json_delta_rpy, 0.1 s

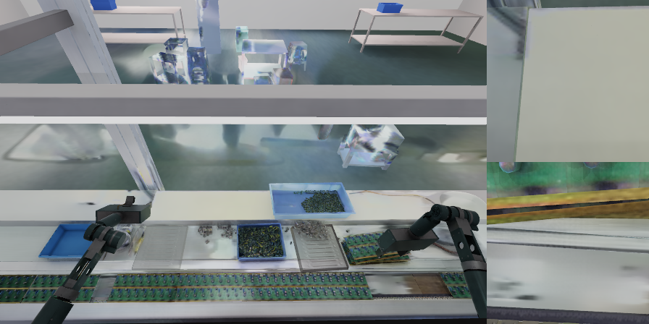R 427 -573 88, 0 1 -100, 5 -100 -1, 80. L 607 415 152, 75 2 -66, 0 -100 -3, 80. Base. Camera 106 -2 893, 71 -2 -70, -1 -100 1

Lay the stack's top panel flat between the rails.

{"right": {"position": {"x": 23.8, "y": -1.6, "z": 5.0}, "rotation": {"roll": -0.1, "pitch": -0.2, "yaw": 1.0}}, "base": {"forward": 0.1, "left": 0.0, "turn_left": 0.0}}
